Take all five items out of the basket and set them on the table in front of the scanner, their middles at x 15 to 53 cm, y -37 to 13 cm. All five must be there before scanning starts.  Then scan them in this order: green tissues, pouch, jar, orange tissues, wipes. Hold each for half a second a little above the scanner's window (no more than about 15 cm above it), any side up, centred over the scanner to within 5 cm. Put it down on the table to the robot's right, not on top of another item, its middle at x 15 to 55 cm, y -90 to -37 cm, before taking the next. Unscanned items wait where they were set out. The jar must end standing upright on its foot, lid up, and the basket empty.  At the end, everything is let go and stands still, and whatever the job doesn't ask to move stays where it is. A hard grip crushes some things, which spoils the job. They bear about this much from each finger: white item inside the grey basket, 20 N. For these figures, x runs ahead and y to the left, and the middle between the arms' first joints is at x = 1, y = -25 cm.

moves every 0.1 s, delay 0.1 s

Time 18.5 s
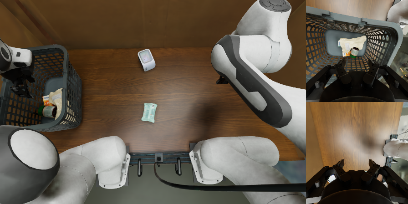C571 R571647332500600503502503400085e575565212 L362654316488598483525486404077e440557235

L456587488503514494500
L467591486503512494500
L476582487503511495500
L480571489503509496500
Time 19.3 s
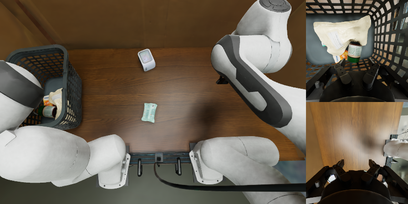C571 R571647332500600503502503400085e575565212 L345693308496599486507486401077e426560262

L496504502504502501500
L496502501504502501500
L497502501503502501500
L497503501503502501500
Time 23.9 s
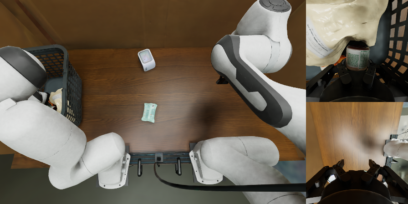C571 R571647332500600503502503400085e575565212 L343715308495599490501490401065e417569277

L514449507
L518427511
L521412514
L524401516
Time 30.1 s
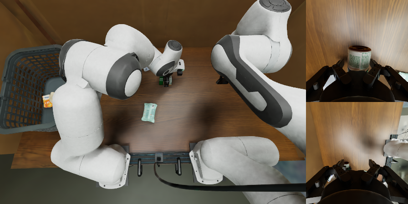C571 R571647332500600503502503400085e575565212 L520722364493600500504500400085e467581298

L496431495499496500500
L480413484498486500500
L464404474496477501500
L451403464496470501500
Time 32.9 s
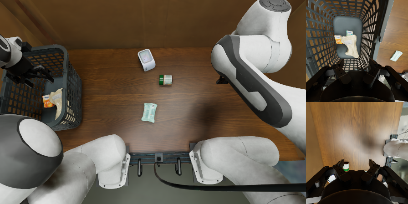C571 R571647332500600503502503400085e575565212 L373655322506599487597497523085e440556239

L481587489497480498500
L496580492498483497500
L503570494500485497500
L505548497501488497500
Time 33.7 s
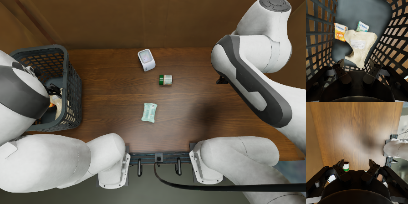C571 R571647332500600503502503400085e575565212 L365690316509598484588499547085e430559259

L503499503503498498500
L504499502502498497500
L504499502502498497500
L504499501502499498500
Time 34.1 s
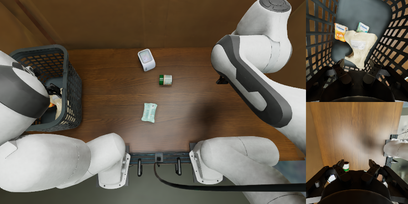C571 R571647332500600503502503400085e575565212 L365690316510598485587499548085e429559259

L503499500
L502499500
L502499500
L502499500
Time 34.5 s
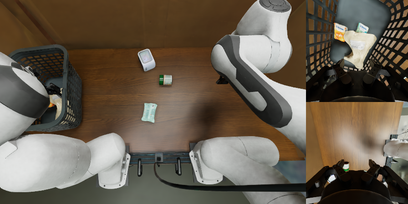C571 R571647332500600503502503400085e575565212 L365690316511598486587497550085e429559259

L502499499
L502499499
hold
hold
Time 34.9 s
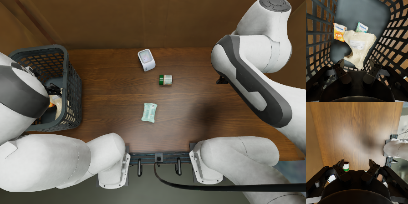C571 R571647332500600503502503400085e575565212 L365690316511598486587497549085e429559259

hold
hold
hold
hold
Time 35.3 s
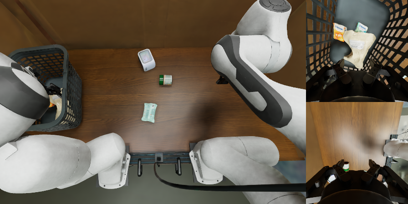C571 R571647332500600503502503400085e575565212 L366690316511598487587497549085e430559258

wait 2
L504507502499504500500
L509514503499508500500
L511525504499511500500
L511535505499511501500
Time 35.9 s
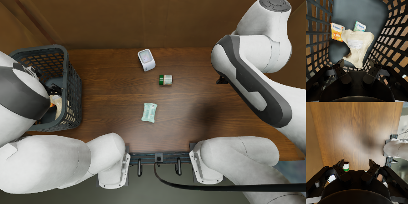C571 R571647332500600503502503400085e575565212 L368691316512598486589496545085e430559259

L505543504499508501500
L500548503499505501500
L496548503499503501500
L494547503
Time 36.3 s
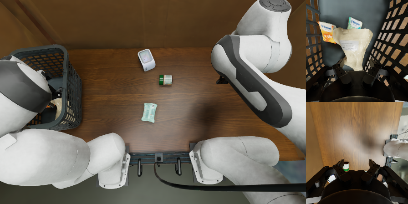C571 R571647332500600503502503400085e575565212 L371701316510598486592496538085e428560263

L493543503
L494539504
L493534504
L493530504
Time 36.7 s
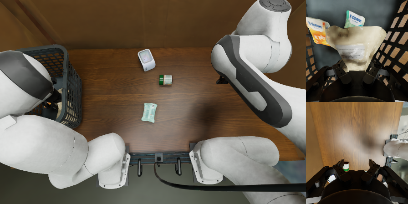C571 R571647332500600503502503400085e575565212 L371711316510598485593496538085e424564271

L492521504
L492515505
L492510505
L492509505
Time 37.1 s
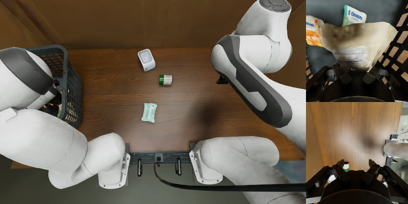C571 R571647332500600503502503400085e575565212 L371715316510598485593496537085e423565275

L492509505
L492509505
L493508504
L495507503
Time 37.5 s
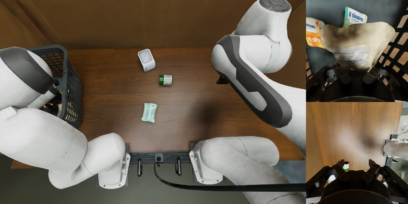C571 R571647332500600503502503400085e575565212 L370716316510598485593497537085e422566275

L497506501
L499504500
L500503499
L500502499
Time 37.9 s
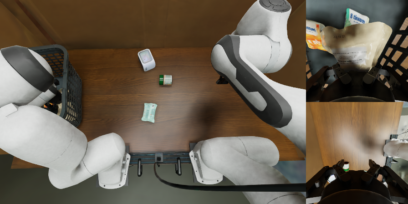C571 R571647332500600503502503400085e575565212 L369717317509598485593497537085e421567277

L500502499
L500502499500500500486
L500502499500500500486
L500502499500500500490
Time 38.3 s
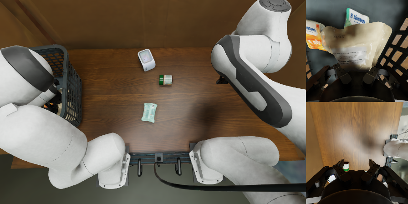C571 R571647332500600503502503400085e575565212 L369717317509598485593497537077e421567277

L502502498
L502502498
L502502498
L502502498
L502502498
L502502498
L502502498
L502502498
L502493500
L501484501
L499466504
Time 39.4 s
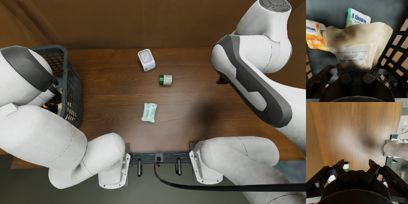C571 R571647332500600503502503400085e575565212 L368717317509598485593497537071e421567277

L499448506
L500422509
L500402510499501500500
L502388510
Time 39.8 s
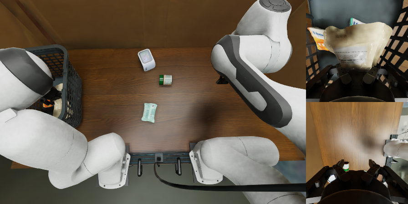C571 R571647332500600503502503400085e575565212 L366708321510598485593496536071e424564272

L504382509499501501500
L505382507
L506385505499500502500
L515390504498500502500
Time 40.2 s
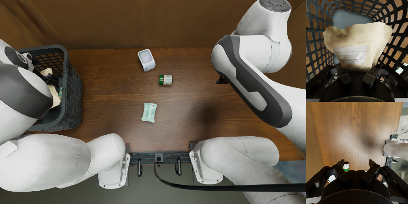C571 R571647332500600503502503400085e575565212 L365677328510599487594494533071e431559259

L525394504497500502500
L549410503497502502500
L567424501497503502500
L585448496497503502500
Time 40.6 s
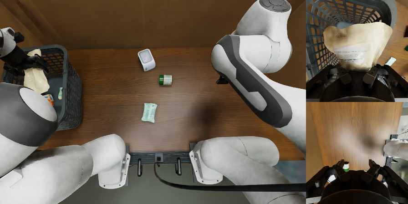C571 R571647332500600503502503400085e575565212 L373649334510599488595493530071e437557249

L596466491497503502500
L601481486498502502500
L605491482499501501500
L604503479500501501500
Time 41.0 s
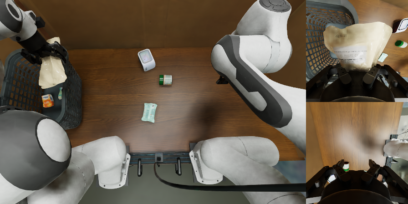C571 R571647332500600503502503400085e575565212 L400639339509599486597495523071e443556240

L601510477500501501500
L593527477501502501500
L585541479502502502500
L570560478502503502500
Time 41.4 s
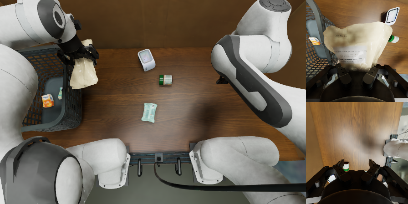C571 R571647332500600503502503400085e575565212 L431644338509599485598494517071e448557233

L557573477502503502500
L541584477502503502500
L530590478502502501500
L523594480501502501500
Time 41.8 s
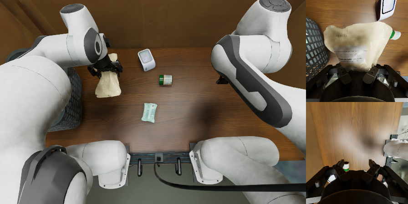C571 R571647332500600503502503400085e575565212 L449666336507599487599494510071e449557234

L521595481501503501500
L519595483501504501500
L519595485500505501500
L514585488500503501500
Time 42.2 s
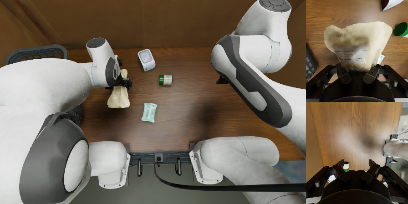C571 R571647332500600503502503400085e575565212 L456695332506599488600494507071e448557249

L510577492
L506560495
L503546497
L501531500
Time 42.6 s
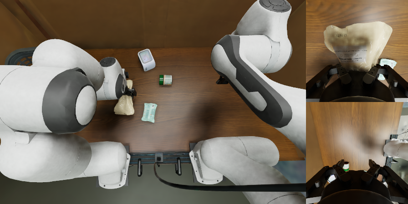C571 R571647332500600503502503400085e575565212 L459718329507599488600494505071e447561272

L501520503
L499510504
L498503502
L498501499
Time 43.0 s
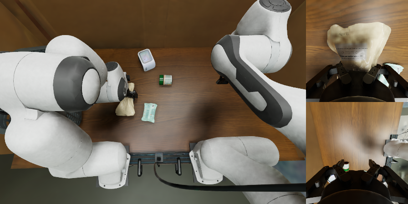C571 R571647332500600503502503400085e575565212 L460725329508599488600493505071e447565281

L497500498
L497499498
L497499498
L498499498
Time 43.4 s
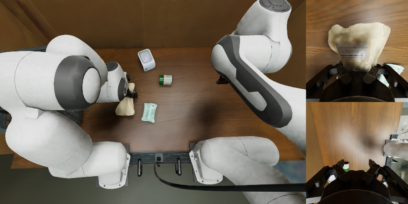C571 R571647332500600503502503400085e575565212 L460725330507599488600493504071e447565281

L498499498
L498499498
L499499498
L499499498
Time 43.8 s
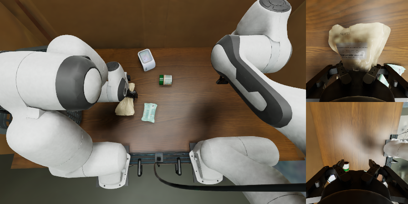C571 R571647332500600503502503400085e575565212 L459725330506599488600495504071e447565281

L499499498500500500514
L499499498500500500514
L499499498500500500510
L499499498
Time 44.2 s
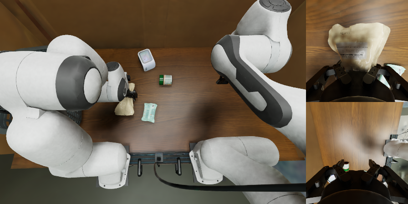C571 R571647332500600503502503400085e575565212 L459725330506599488600495505084e447565281

L500499498
L500499498
L500499498
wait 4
L500490501
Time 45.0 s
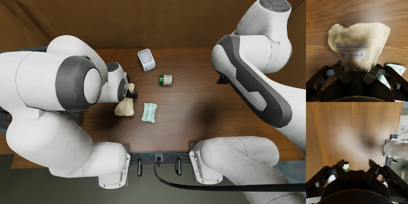C571 R571647332500600503502503400085e575565212 L459725329505599488600495505085e447565281

L499482503
L498459505
L496437507
L492415505
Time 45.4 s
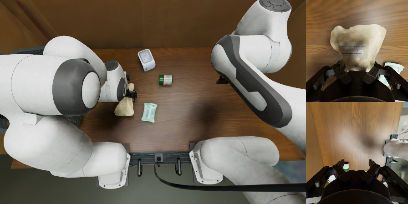C571 R571647332500600503502503400085e575565212 L459721329505599488600496504085e447563275

L488401502
L484394494501499499500
L481393487
L477396483501499499500
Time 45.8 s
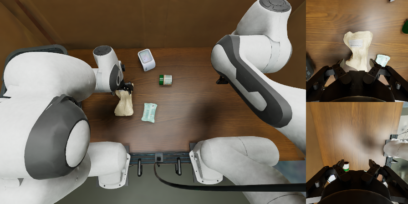C571 R571647332500600503502503400085e575565212 L454697330503599487600497506085e448557250

L475398481
L464404484501499499500
L454409488
L439421494501500500493
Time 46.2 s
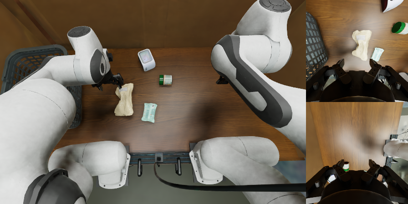C571 R571647332500600503502503400085e575565212 L446669325504599489600497509085e450559223

L429432499500500500493
L420450505
L415464510
L411478515497501499500
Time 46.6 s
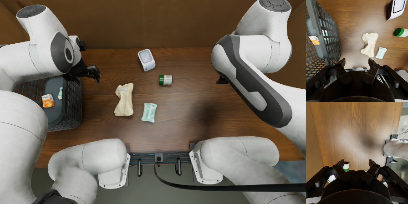C571 R571647332500600503502503400085e575565212 L424651324502600493599499512078e451561216

L409488520496501499500
L408495524495501499500
L406500528495502499500
L407513531496502499500
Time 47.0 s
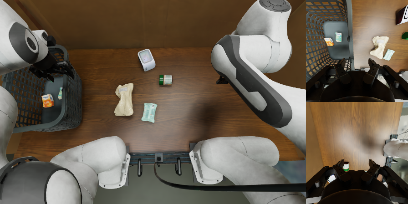C571 R571647332500600503502503400085e575565212 L398647327502600492599499514078e448558226

L407524532497502500500
L419545530
L429562528497502500500
L449577525
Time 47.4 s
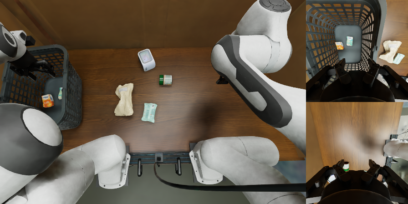C571 R571647332500600503502503400085e575565212 L373655332501600491599500515078e439556244

L464586523
L476587522500501498500
L482586520
L486574516
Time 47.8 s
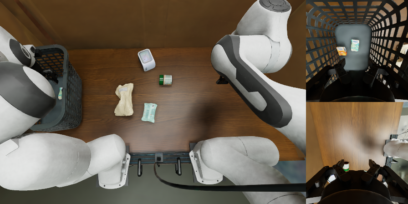C571 R571647332500600503502503400085e575565212 L363680336500599489599501514078e430560263

L487564513
L490544512
L491530512
L493514512
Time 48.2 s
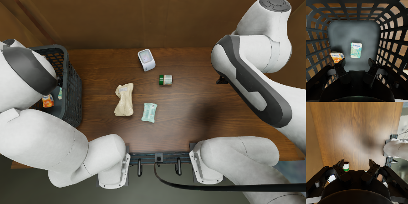C571 R571647332500600503502503400085e575565212 L360700337501599488599501515078e425565275

L494505513
L494500513
L495499513
L495500513
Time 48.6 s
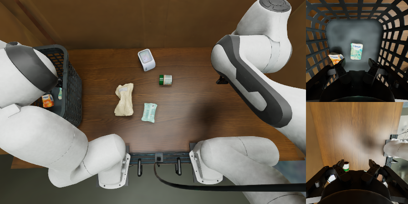C571 R571647332500600503502503400085e575565212 L360702337501599488599501515078e424566277

L495500512
L496501510
L497502507
L499502504
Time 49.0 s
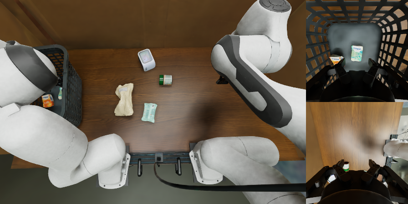C571 R571647332500600503502503400085e575565212 L359701339502599490599500514078e423567278

L500502501
hold
hold
L501498499
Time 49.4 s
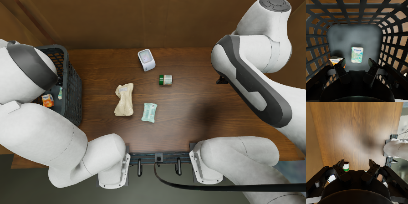C571 R571647332500600503502503400085e575565212 L358702340502599490599500513078e422568279

L501498499
L501498499
L502498499
L502498499
L502498499
L502498499
L502498499
L501498499
L501498499
L501498499
L501498500
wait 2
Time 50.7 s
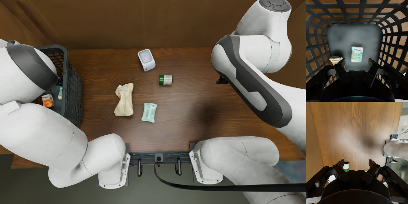C571 R571647332500600503502503400085e575565212 L359702340502599490599499514078e422568279

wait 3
L500507499500501501500
L500514498500503501500
L499527497500505501500
L498540497500506501500
